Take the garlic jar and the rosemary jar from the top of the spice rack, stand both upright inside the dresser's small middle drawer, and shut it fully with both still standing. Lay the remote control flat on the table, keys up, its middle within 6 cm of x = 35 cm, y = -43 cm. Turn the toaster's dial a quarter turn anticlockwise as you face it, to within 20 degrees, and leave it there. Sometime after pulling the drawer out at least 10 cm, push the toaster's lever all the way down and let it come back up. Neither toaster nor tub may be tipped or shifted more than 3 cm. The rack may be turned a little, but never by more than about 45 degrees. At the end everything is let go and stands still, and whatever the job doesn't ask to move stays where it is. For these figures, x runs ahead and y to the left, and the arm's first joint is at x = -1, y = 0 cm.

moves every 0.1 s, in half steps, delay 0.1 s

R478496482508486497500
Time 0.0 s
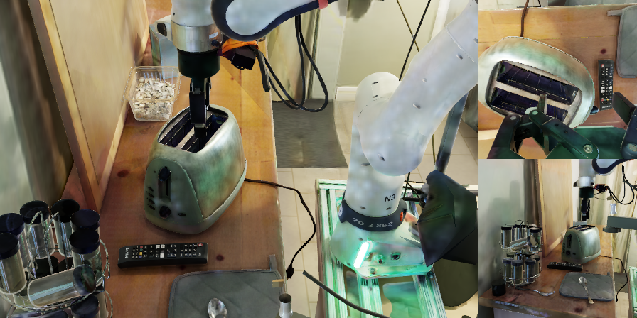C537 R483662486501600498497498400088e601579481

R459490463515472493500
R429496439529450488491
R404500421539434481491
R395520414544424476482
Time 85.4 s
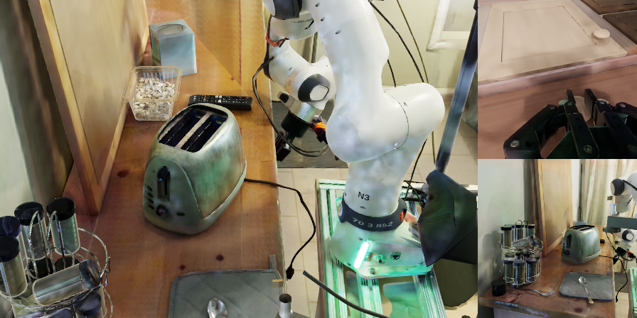C537 R523767592451585480500476403021e539611543

R466488501503500508500
R466488501503500508500
R466488501503500508500
R466488501503500508500
R466488501503500508500
R466488501503500508500
R466488501503500508500
R466488501503500508500
R466488501503500508500
R466488501503500508500
R466488501503500508500
R498466500503500508527
R530444502503500508527
R556428500503500508540
R584418497500498506537
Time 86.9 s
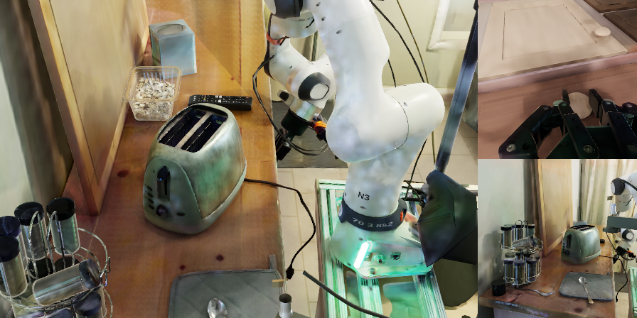C537 R523763594450584481499478403042e541608542

R579438490498498504528
R563462485498498502519
R541482481498498500509
R530496478
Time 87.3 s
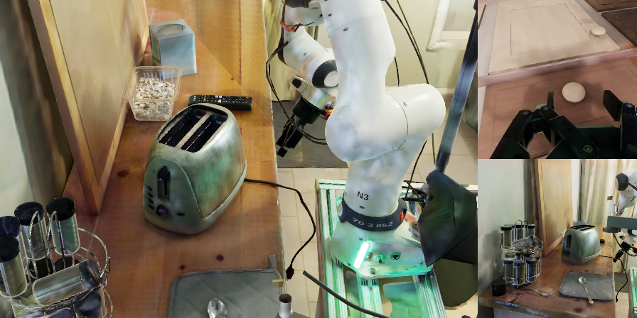C537 R530755595448583482498478402070e545603540

R526500480498494498500
R527500482498494498500
R523498488
R518496495
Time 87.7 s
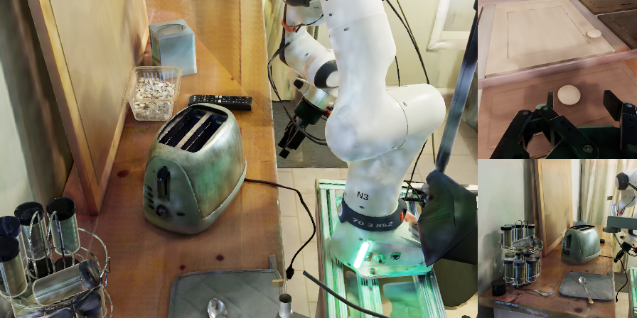C537 R531756593449584481499477403069e546603540

R510496497
R504496500
hold
hold
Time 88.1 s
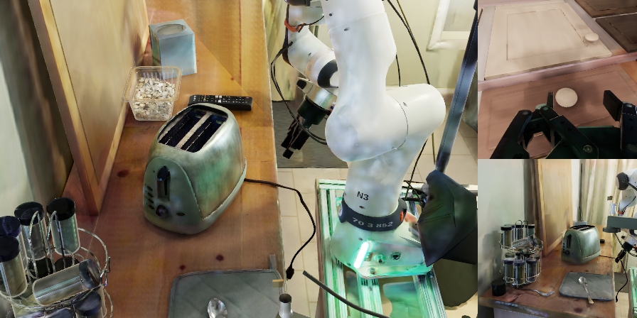C537 R533755592449584480500477403069e546602540

hold
hold
hold
hold
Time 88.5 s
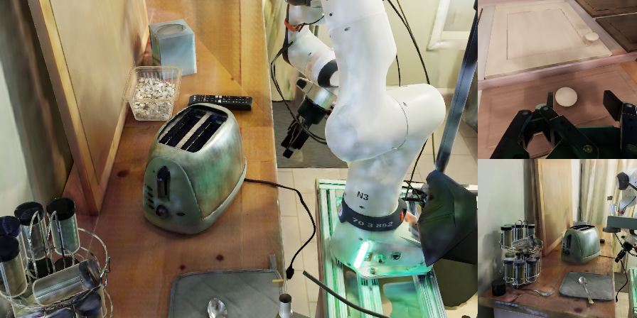C537 R533755593449583480501477403069e546602540

hold
hold
hold
hold
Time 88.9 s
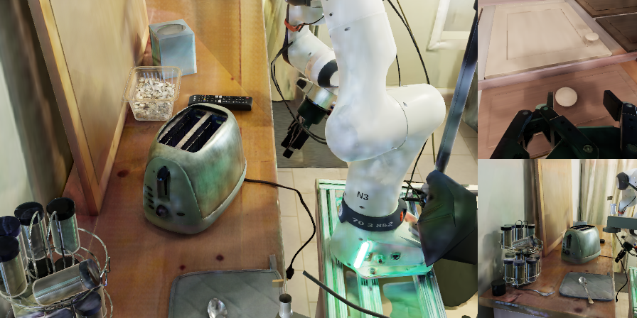C537 R533755593449583480501477403069e546602540

hold
hold
hold
hold
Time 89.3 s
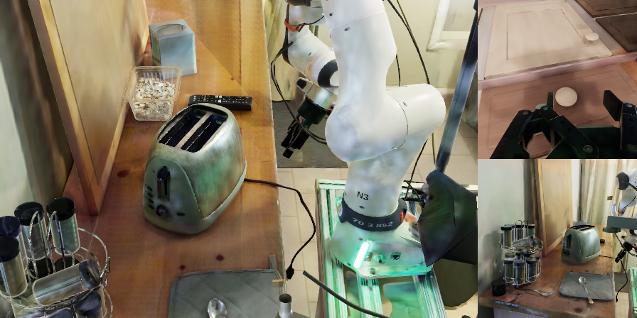C537 R533755593449583480501477403069e546602540

done
